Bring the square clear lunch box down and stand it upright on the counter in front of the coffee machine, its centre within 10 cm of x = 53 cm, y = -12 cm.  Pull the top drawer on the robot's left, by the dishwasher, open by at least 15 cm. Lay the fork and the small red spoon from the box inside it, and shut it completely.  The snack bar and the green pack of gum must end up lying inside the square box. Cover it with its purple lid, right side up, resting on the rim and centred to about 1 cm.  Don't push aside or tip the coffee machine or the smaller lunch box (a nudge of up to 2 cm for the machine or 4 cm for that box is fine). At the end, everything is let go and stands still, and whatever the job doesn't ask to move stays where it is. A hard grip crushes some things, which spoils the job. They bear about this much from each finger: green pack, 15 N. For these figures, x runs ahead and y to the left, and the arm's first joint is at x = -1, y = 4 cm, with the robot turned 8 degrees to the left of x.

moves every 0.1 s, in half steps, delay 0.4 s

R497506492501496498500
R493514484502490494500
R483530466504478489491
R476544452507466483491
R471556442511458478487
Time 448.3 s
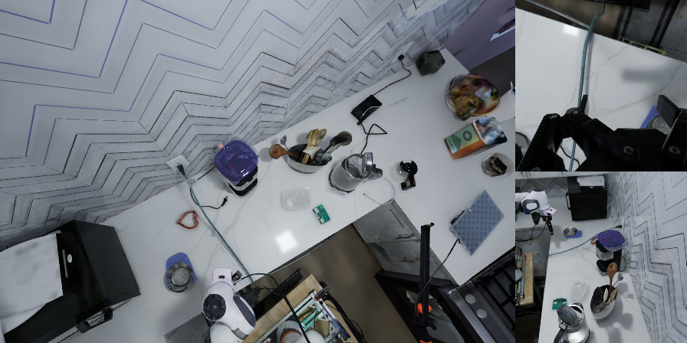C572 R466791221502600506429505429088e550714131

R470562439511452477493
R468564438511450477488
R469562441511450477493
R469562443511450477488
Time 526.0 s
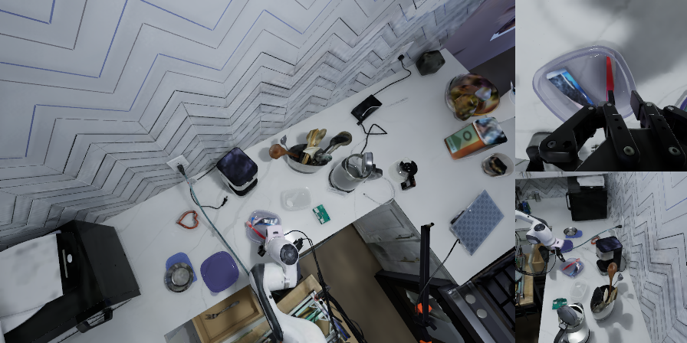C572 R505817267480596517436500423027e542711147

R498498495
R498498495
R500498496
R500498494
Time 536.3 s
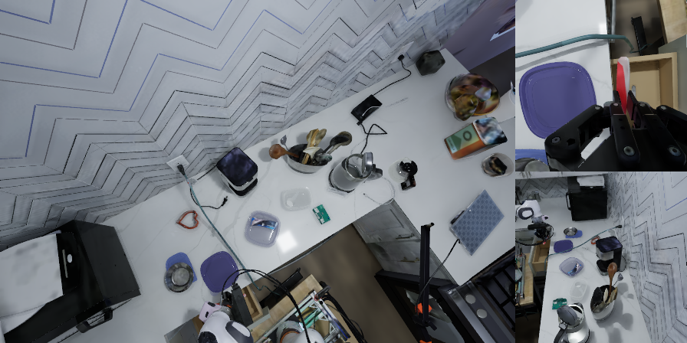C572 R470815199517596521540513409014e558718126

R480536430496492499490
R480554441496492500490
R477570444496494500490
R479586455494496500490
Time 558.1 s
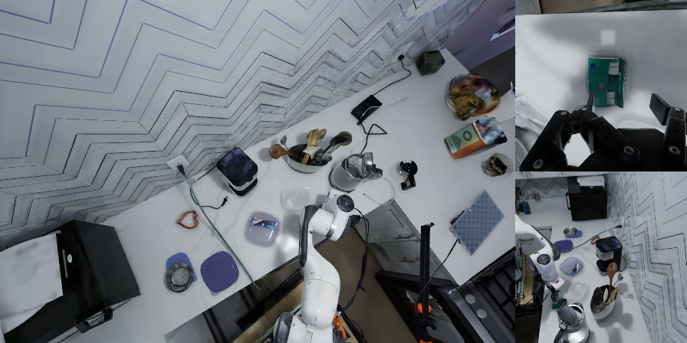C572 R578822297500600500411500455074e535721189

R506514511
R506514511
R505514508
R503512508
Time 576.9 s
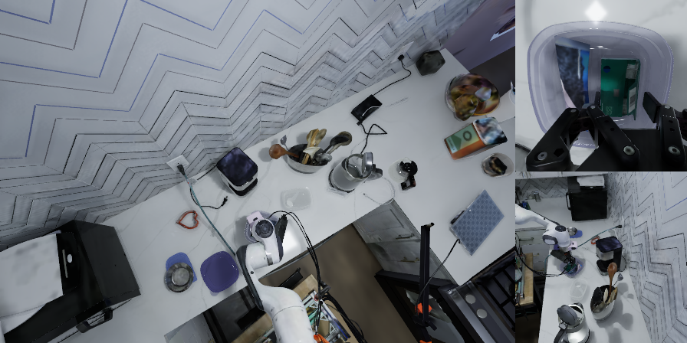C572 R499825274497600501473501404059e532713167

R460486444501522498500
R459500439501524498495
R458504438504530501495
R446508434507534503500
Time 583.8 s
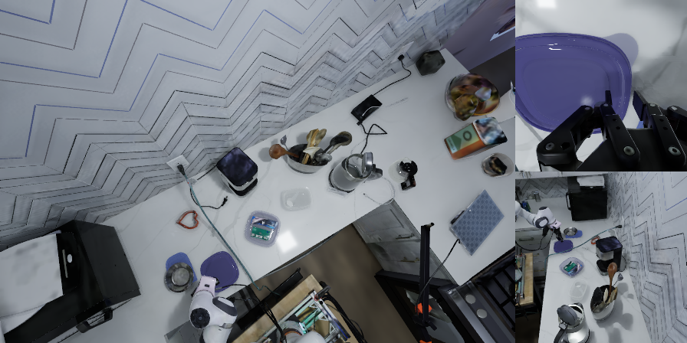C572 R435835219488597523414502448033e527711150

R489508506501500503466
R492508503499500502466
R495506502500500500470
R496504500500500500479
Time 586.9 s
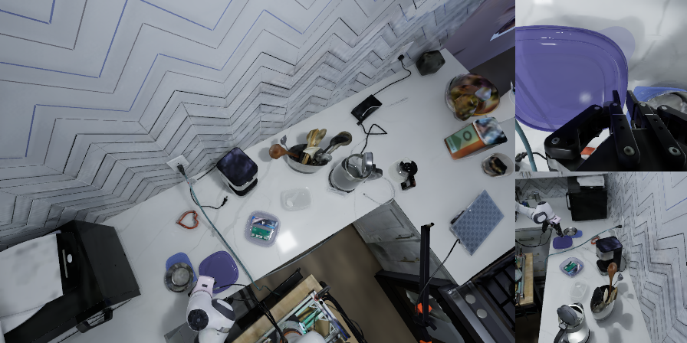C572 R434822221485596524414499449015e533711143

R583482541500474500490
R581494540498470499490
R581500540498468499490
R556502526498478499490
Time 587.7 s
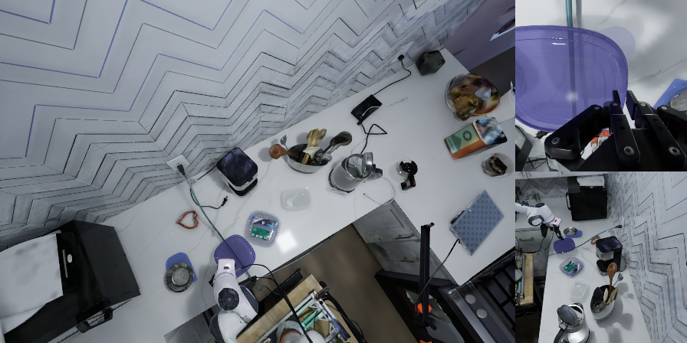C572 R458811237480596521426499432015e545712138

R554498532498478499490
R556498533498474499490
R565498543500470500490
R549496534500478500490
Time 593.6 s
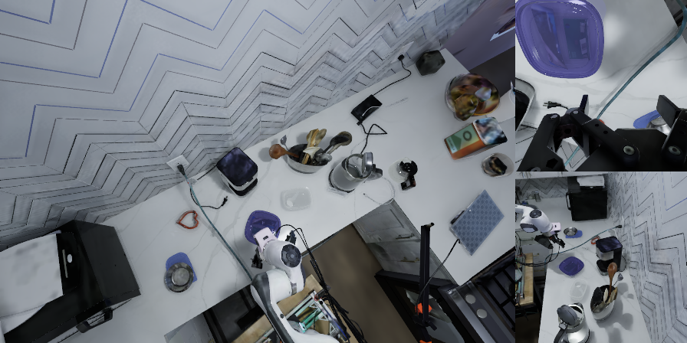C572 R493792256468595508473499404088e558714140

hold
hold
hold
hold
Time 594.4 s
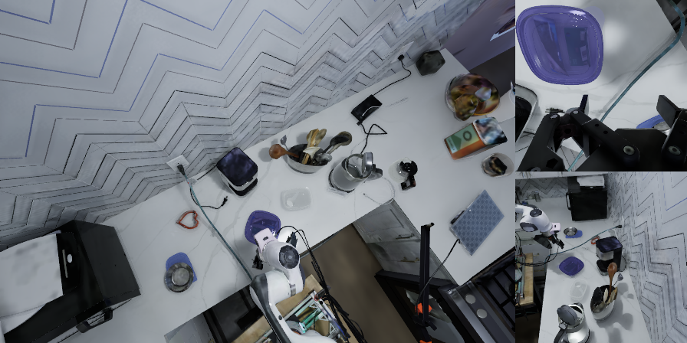C572 R495793256472596508471499404088e558714139

hold
hold
hold
hold
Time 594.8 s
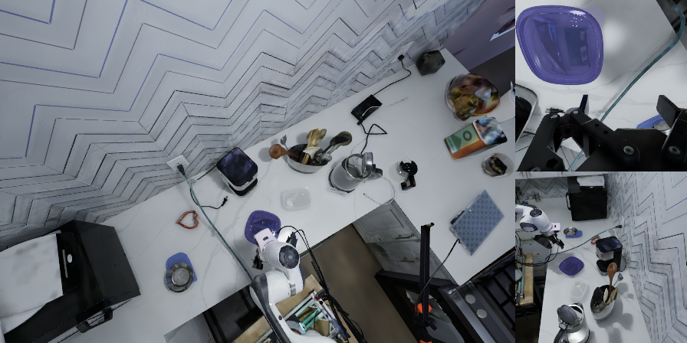C572 R495793256472596508471499404088e558714139

hold
hold
hold
hold
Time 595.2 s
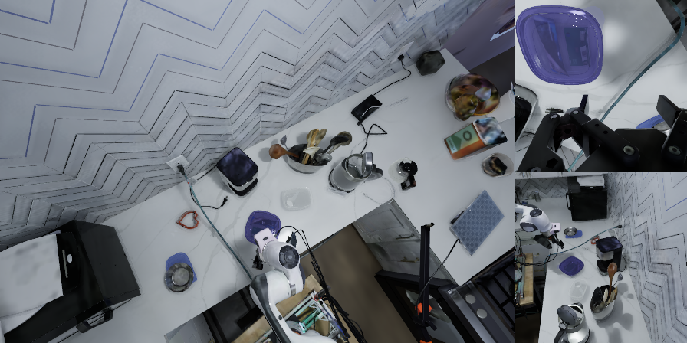C572 R495793256472596508471499404088e558714139

done
